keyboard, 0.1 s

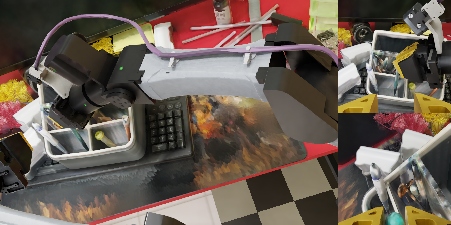R -363 551 353, -83 54 12, 29 24 93, 13. L -367 433 235, -8 49 87, 99 -9 14, 25. Camera 735, -22 84 49, 97 26 0

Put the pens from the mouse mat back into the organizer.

R> d1 f3 s1 x13
